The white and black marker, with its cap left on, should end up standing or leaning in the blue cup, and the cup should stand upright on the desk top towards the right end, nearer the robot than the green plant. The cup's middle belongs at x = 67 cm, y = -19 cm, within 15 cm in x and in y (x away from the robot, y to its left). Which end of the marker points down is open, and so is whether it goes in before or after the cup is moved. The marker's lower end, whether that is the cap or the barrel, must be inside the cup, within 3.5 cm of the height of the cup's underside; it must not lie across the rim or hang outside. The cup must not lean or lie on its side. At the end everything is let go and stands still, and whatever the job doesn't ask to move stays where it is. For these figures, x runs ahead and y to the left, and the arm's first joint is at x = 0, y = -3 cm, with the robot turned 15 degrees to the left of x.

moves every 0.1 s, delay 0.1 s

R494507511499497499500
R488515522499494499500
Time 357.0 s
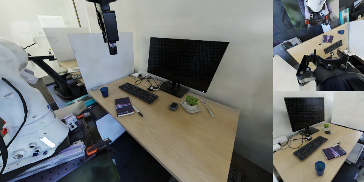C533 R477518338495596528462472588089e364451286

R483522533498491498500
R480525539499490498500
R479525541499490497500
R485517530500493498500
R485517529500493497500
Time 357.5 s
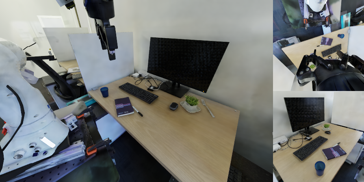C533 R471526350493597523450477584089e365450285

R484518531500493498500
R481521537500492497500
R485517530500494498500
R485519530500494498500
R484520532500494499500
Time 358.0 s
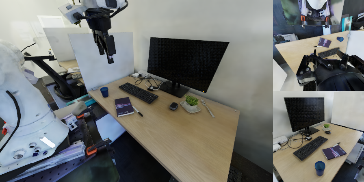C533 R465533360493598521441479578089e368450284

R482523537499493498500
R486518530499495499500
R485519531499495499500
R485520532499494499500
R482523537499493499500
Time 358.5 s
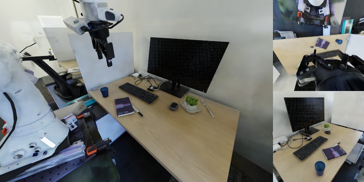C533 R459540371493598518433482572089e373447285

R486518529499495499500
R485519531499494499500
R485520533499494499500
R482523537499492499500
R485519529499495499500
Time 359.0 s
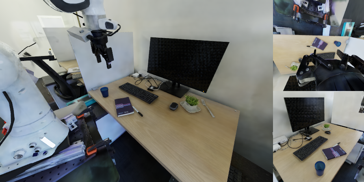C533 R454547382494599515425485565089e380443289

R485520530499494500500
R485521533499494499500
R483522538499493499500
R486517532499495500500
R486518534498494500500
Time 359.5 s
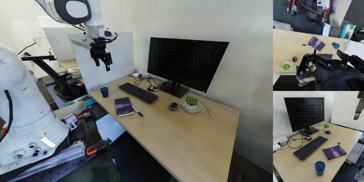C533 R447555392495599513419488557089e387439297

R486518537498494500500
R483521542498492500500
R486517534499495500500
R486519535499494500500
R485520537499494500500
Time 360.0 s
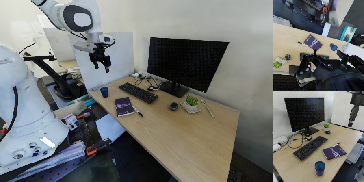C533 R442562403495599510413491549089e395436308

R483522541498493500500
R487517534498495500500
R487520535498494499500
R488522536498493499500
R485525540498492498500
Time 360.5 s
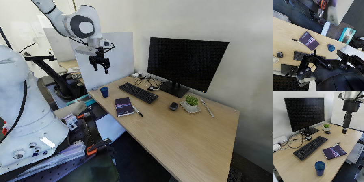C533 R436569414495600508409492541089e401436320

R489520532498494498500
R488522533498494498500
R488524534498493498500
R486528538498492498500
R489522532498495499500
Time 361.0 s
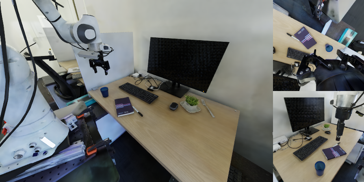C533 R431577424497600505405495531089e408438333

R488526532498495499500
R489528534498494499500
R487532537498493498500
R489526530499495499500
R489529530499495499500
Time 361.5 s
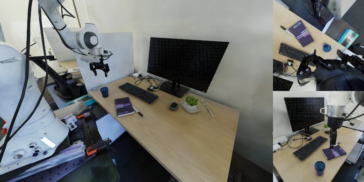C533 R426586434497600502403497522089e413443346

R490532529499495499500
R490537531499495498500
R493530526499496498500
R495532522499497498500
R498531519
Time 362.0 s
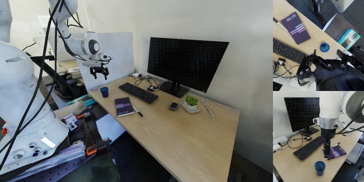C533 R421597442498600500401498516089e417450358

R499531517499498498500
R500528515
R500525514
R501517511
R502514509
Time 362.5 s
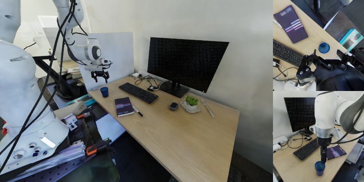C533 R420606445498600499401498513089e419456366

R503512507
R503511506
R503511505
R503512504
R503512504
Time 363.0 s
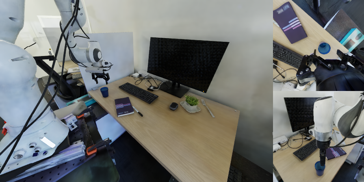C533 R420610446498600499401498513089e419458369

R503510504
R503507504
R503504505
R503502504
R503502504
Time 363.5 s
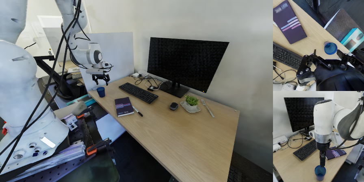C533 R420612446498600499401498513089e420460370

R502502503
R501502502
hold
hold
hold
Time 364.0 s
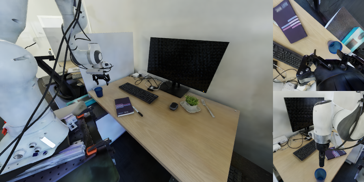C533 R420612447499600499401499514089e419461371

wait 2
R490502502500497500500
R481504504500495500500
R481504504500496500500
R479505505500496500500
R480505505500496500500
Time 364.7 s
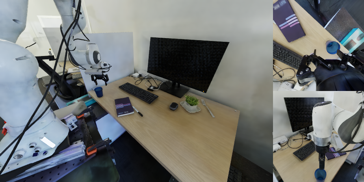C533 R416613448500600499400500510089e417461372

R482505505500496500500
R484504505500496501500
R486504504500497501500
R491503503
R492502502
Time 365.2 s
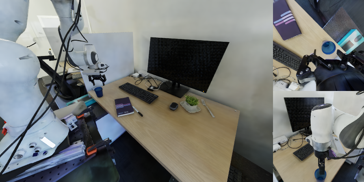C533 R410615450500600499400500505089e415463374

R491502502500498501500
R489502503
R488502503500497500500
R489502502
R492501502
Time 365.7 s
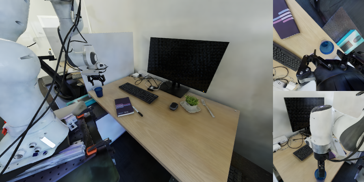C533 R407616451500600500400500503089e415463375

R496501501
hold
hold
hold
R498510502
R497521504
